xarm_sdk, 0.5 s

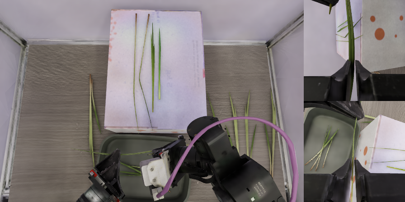R 271 -23 320, -2 81 -59, 95 19 23, 5. L 264 79 283, 69 -68 -27, -36 0 -93, 5. Camera 298 -5 851, 21 -2 -98, -1 -100 2
right.set_servo_cartesian([271.2, -22.6, 320.2, 158.5, -50.6, 118.3])
right.set_gripper_position(46)
left.set_servo_cartesian([264.1, 78.6, 282.6, -105.9, -13.9, -130.8])
left.set_gripper_position(53)

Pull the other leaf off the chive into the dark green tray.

right.set_servo_cartesian([217.2, -97.4, 346.2, 148.8, -48.2, 119.6])
right.set_gripper_position(22)
left.set_servo_cartesian([291.1, 73.9, 292.7, -110.3, -21.3, -120.9])
left.set_gripper_position(29)
